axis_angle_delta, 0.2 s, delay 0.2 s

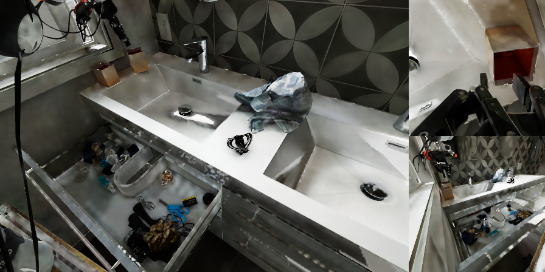R 759 232 152, 25 -12 -96, 65 76 8, 33. Camera 119 -495 446, 61 36 -70, 45 -89 -6

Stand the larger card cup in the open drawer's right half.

position: 0.5 -0.7 -0.6; rotation: -0.19 0.94 0.29 0.9; gripper: 3.4
